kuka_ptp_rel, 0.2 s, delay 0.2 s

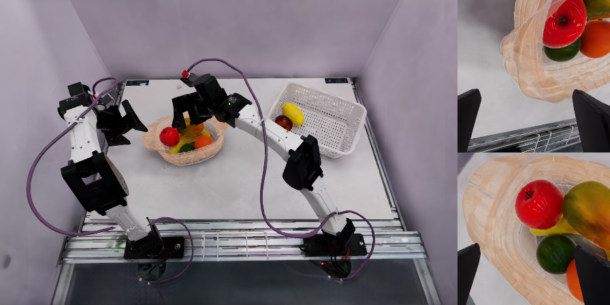R joints 48 134 135 -34 -13 22, 383 200 219, 38 75 -53, 66 -63 -41, 84. L joints 25 99 93 -68 31 -1, 345 370 194, 43 -37 -82, 25 -83 50, 83. Camera -180 34 949, 51 1 -86, -1 -100 -2

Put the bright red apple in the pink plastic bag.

R: GRIP(84.0)
L: GRIP(83.9)
